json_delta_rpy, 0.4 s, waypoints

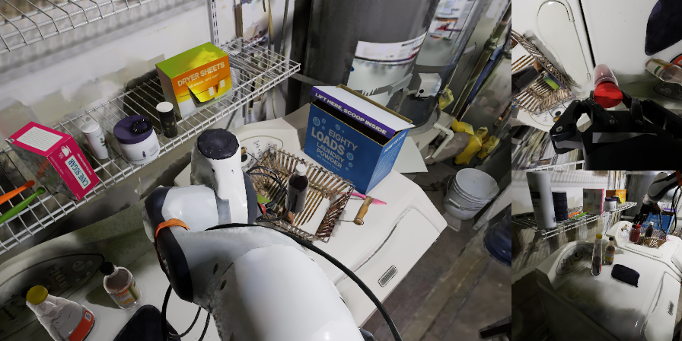R 554 -236 217, 27 -4 -96, 25 97 3, 65. Camera 138 -9 908, 48 -45 -75, -68 -73 0

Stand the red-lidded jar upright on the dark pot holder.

{"arm": {"position": {"x": -52.2, "y": 160.8, "z": -21.4}, "rotation": {"roll": -1.0, "pitch": 1.4, "yaw": -1.1}, "grip": 0.29}}
